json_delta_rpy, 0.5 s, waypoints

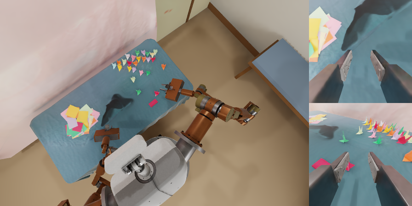R 331 -378 96, 76 43 -49, 51 -86 3, 29. L 327 116 87, 47 -15 -87, -51 -85 -13, 29. Camera 89 -111 1269, 15 -12 -98, -61 -79 0

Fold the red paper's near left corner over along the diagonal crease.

{"right": {"position": {"x": -6.7, "y": 9.1, "z": 1.0}, "rotation": {"roll": -0.4, "pitch": 0.4, "yaw": 3.2}, "grip": 0.31}, "left": {"position": {"x": -7.3, "y": -33.2, "z": 0.4}, "rotation": {"roll": -0.3, "pitch": 2.6, "yaw": -1.2}, "grip": 0.31}}
